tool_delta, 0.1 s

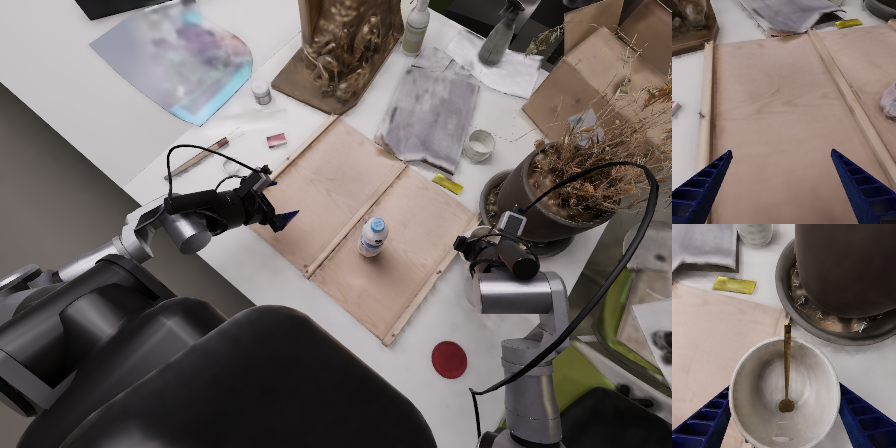R 357 748 199, 24 79 56, 92 0 -40, 86. L -135 778 337, 66 58 47, 60 -3 -80, 103. Camera 879, 0 95 32, 100 0 0

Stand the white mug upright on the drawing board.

R509448516503501496459
